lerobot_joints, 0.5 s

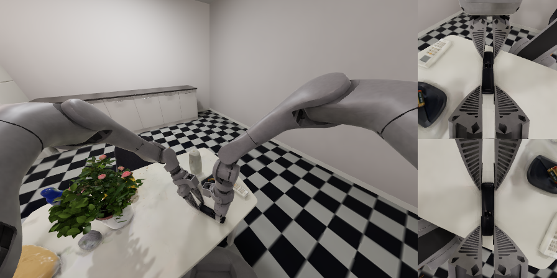R joints 54 -12 -135 -109 131 -39 -28, 336 -34 26, 0 0 -100, 88 -48 0, 33. L joints -49 30 153 -82 -50 -23 -38, 398 75 20, -26 -47 -84, -88 48 0, 34. Base. Camera 48 24 678, 84 0 -54, 0 -100 0
{"right_j1.pos": 54.0, "right_j2.pos": -12.3, "right_j3.pos": -134.6, "right_j4.pos": -109.0, "right_j5.pos": 130.5, "right_j6.pos": -39.3, "right_j7.pos": -27.5, "right_grip.pos": 28, "left_j1.pos": -48.5, "left_j2.pos": 29.9, "left_j3.pos": 152.8, "left_j4.pos": -82.3, "left_j5.pos": -49.6, "left_j6.pos": -22.8, "left_j7.pos": -38.0, "left_grip.pos": 29, "forward.pos": 0.0, "left.pos": 0.0, "turn_left.pos": 0.0}

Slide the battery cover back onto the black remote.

{"right_j1.pos": 53.5, "right_j2.pos": -11.6, "right_j3.pos": -134.6, "right_j4.pos": -108.1, "right_j5.pos": 130.4, "right_j6.pos": -39.2, "right_j7.pos": -27.3, "right_grip.pos": 24, "left_j1.pos": -48.5, "left_j2.pos": 29.9, "left_j3.pos": 152.8, "left_j4.pos": -82.3, "left_j5.pos": -49.6, "left_j6.pos": -22.8, "left_j7.pos": -38.0, "left_grip.pos": 20, "forward.pos": 0.0, "left.pos": 0.0, "turn_left.pos": 0.0}
